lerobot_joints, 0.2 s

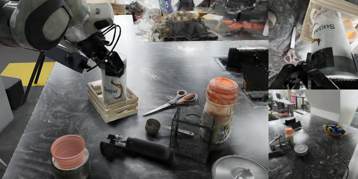R joints -12 -7 55 -140 0 166 10, 444 400 141, 42 28 -86, -55 84 1, 76. Camera 353 -280 494, 20 83 -52, 97 -23 0
{"j1.pos": -11.9, "j2.pos": -7.2, "j3.pos": 54.9, "j4.pos": -139.7, "j5.pos": -0.1, "j6.pos": 166.4, "j7.pos": 9.9, "grip.pos": 84}

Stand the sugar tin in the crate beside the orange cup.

{"j1.pos": -12.0, "j2.pos": -7.4, "j3.pos": 54.8, "j4.pos": -139.6, "j5.pos": -0.2, "j6.pos": 165.6, "j7.pos": 9.9, "grip.pos": 100}
